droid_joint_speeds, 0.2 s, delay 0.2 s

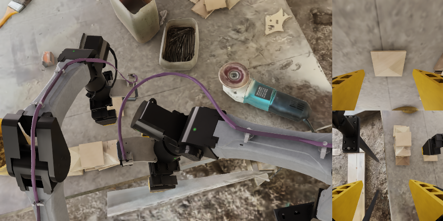R joints 58 99 80 -42 -15 -27, 185 76 148, 2 54 -84, 100 -1 1, 93. L joints -17 129 104 -65 0 74, 416 183 33, 1 0 -100, -100 1 -1, 93. Camera -7 -7 849, 41 3 -91, -17 -98 -11

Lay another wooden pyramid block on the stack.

[0.00, 0.00, 0.00, 0.00, 0.00, 0.00, 0.00, 0.00, 0.00, 0.00, 0.01, 0.00, 0.00, 0.00]
